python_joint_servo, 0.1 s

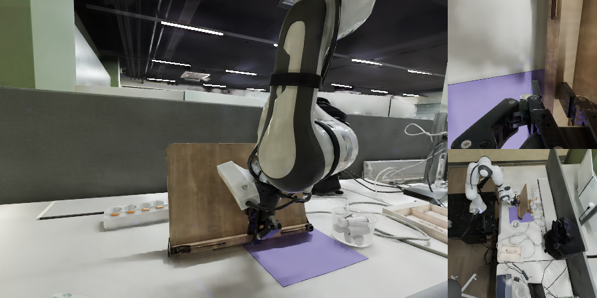R joints 9 27 -9 -150 -15 194 108, 481 18 42, 29 -1 -96, 96 -3 29, 28. Camera 40 293 311, 92 -38 -11, -38 -92 4
arm.servo_j([0.157, 0.470, -0.154, -2.613, -0.254, 3.380, 1.886])
arm.gripper.move(0.028)

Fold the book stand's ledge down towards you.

arm.servo_j([0.140, 0.352, -0.153, -2.696, -0.273, 3.317, 1.876])
arm.gripper.move(0.038)
